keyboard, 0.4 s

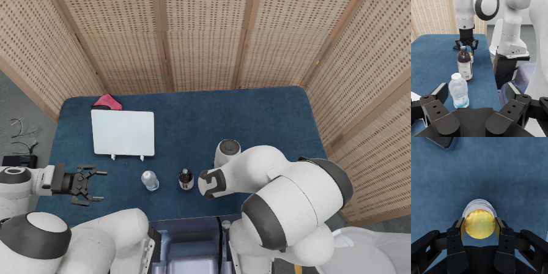R 98 1080 351, 0 100 -1, 6 -1 -100, 44. L -353 889 255, 91 42 6, 7 0 -100, 85. Camera 1149, 2 89 46, 100 -2 0

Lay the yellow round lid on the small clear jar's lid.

R> f10 s2 x40
